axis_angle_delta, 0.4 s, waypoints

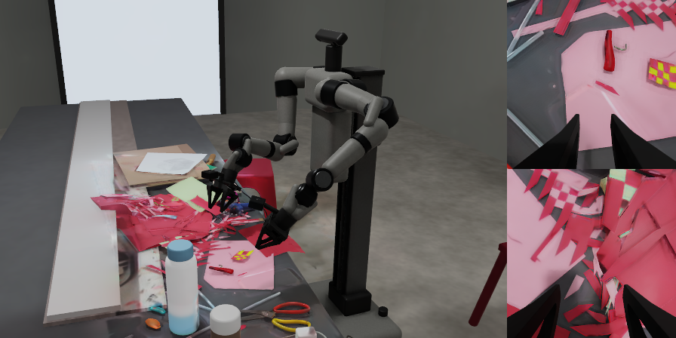R 474 125 107, 47 31 -83, 48 -87 -5, 52. L 441 457 129, 56 -32 -77, -50 -87 0, 26. Camera 913 1701 841, -32 -88 -34, -94 34 0

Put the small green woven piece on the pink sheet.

right position: 3.0 -15.9 -0.2; rotation: -0.16 0.29 -0.94 12.6; gripper: 5.3
left position: 0.0 0.0 0.0; gripper: 2.8
